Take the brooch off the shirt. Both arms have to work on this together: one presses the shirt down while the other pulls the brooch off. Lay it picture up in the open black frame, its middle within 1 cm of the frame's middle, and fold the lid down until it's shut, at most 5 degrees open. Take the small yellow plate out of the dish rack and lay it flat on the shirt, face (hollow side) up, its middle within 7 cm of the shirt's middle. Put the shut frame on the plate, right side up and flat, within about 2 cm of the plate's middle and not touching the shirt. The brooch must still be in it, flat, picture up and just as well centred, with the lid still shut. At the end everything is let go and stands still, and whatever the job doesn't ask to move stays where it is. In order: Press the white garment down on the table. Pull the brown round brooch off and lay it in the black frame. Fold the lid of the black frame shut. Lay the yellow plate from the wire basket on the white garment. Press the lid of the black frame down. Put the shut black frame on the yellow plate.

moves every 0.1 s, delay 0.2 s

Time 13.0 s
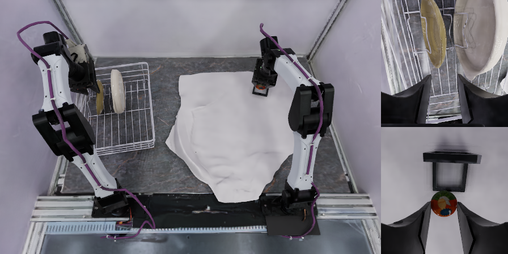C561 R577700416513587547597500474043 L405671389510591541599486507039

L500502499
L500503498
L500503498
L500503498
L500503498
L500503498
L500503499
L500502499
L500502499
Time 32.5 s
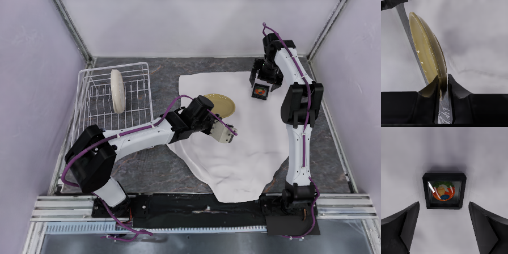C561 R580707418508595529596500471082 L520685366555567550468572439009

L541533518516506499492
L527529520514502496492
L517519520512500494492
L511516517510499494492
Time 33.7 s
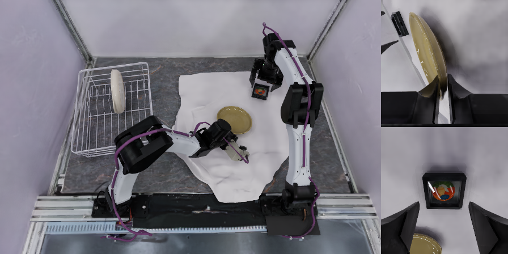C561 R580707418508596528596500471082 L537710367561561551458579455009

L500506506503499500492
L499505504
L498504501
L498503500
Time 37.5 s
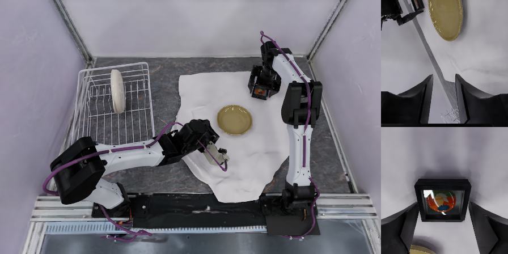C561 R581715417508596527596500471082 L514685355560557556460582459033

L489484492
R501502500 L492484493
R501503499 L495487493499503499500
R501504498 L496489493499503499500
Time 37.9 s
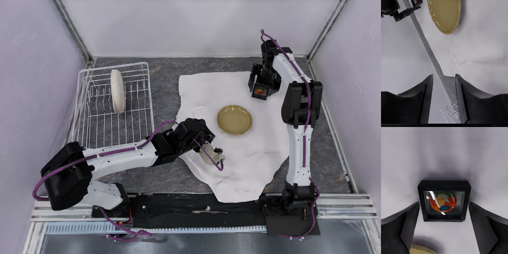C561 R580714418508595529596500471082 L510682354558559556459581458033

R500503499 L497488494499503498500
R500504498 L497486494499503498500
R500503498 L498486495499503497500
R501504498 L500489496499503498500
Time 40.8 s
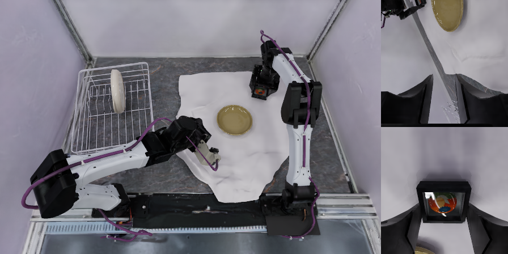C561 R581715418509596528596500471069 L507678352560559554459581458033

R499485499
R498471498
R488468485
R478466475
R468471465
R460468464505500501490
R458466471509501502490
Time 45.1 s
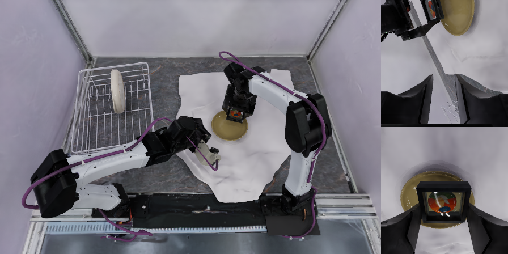C561 R546702380509595530596500471069 L507678352560559554459581458033

R487510478
R493508485
R497508491
R500506493
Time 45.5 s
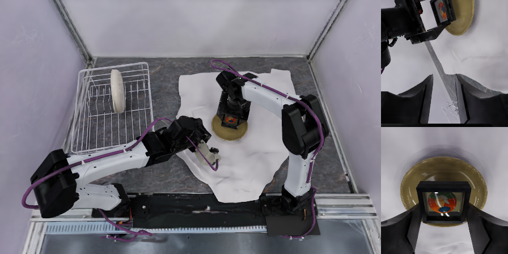C561 R541706374509596528596499473069 L507678352560559554459581458033

R500507493
R499507495
R500508495
R501509495
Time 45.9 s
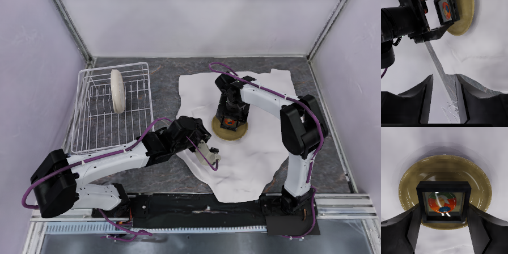C561 R540709374510595528596499471069 L507678352560559554459581458033

R501510494
R501512494
R501510493
R501508493
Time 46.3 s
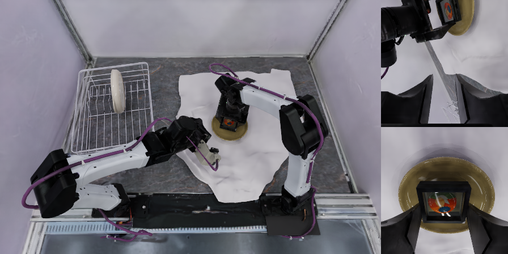C561 R540711374509595529596500471069 L507678352560559554459581458033

R502507493
R502507493
R502507492
R502505493
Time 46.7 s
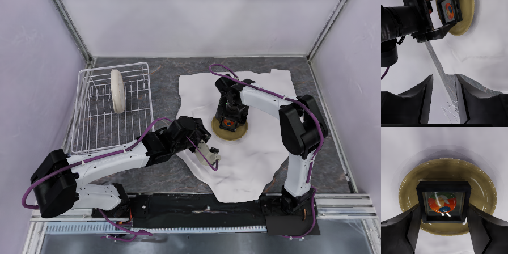C561 R540711374509595530596501471069 L507678352560559554459581458033

R501502496
R501502496
R501502497
R501502497
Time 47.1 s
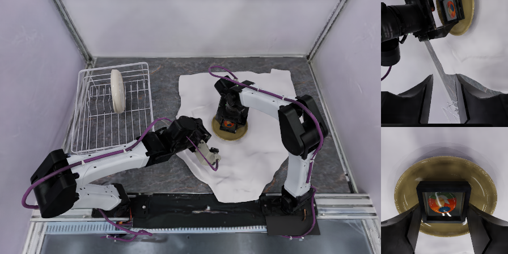C561 R540712373510595530596499471069 L507678352560559554459581458033

R501502497499500500514
R501502497499500500512
R501502497499500500511
hold
hold
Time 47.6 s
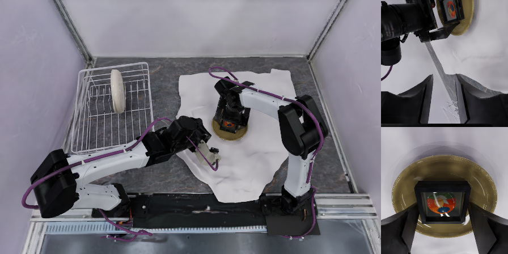C561 R540713373510595529596499471080 L507678352560559554459581458033

hold
R500489499
R500480499
R501470499
R500461501
R502448504502500502500
R505438506503500503500
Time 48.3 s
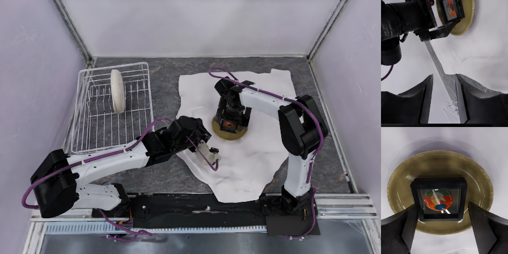C561 R541712371512596526596496471080 L507678352560559554459581458033

R511432505503500503500
R514431503502499503500
R514449501
R511467499
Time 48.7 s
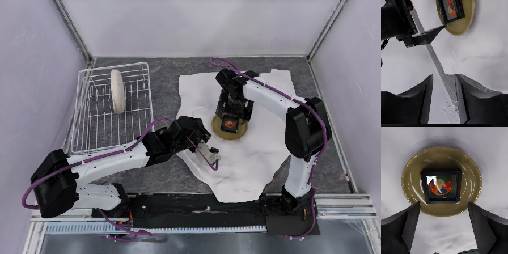C561 R542699372511595528595498470080 L507678352560559554459581458033

R506481497
R502486498
R500486502501498502500
R499487504502498502500
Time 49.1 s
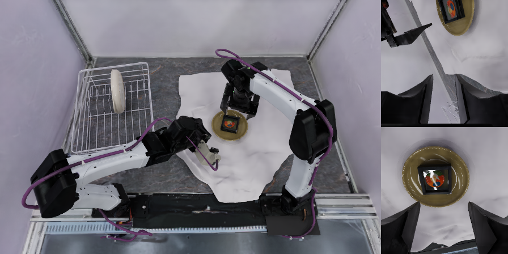C561 R545691372512596527595497470080 L507678352560559554459581458033

R500489504503499502500
R500493503
R500496501
hold
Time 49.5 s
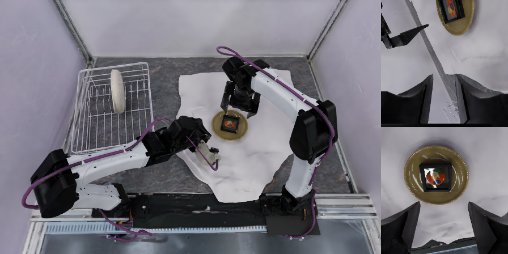C561 R545689372510596528596498471080 L507678352560559554459581458033

hold
R499502501
R499502501
R499502501
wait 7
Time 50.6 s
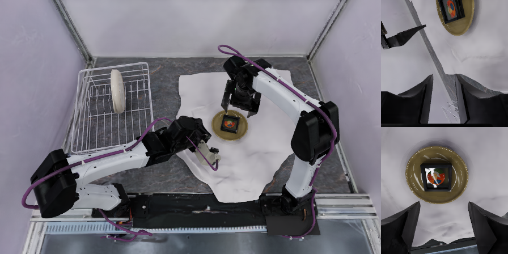C561 R545688373509595529596500472080 L507678352560559554459581457033

hold
hold
hold
hold
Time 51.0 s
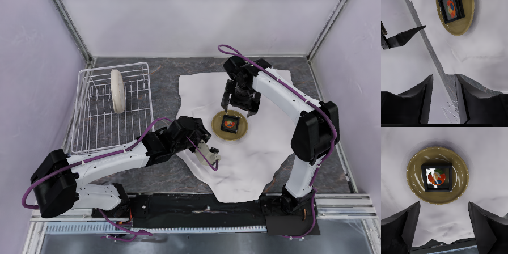C561 R545688373509595530596500472080 L507678352560559554459581457033

hold
hold
hold
hold
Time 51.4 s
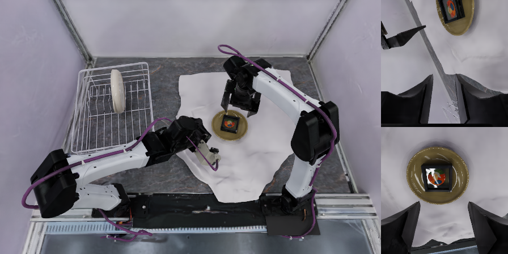C561 R545688373509595530596500472080 L507678352560559554459581457033

hold
hold
hold
hold
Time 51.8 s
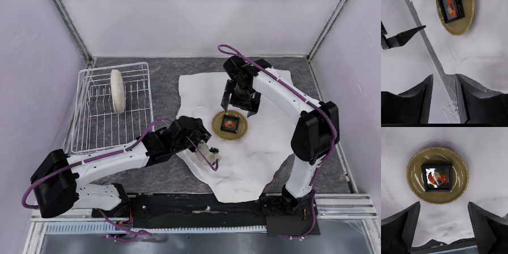C561 R545688373509595530596500472080 L507678352560559554459581457033

done
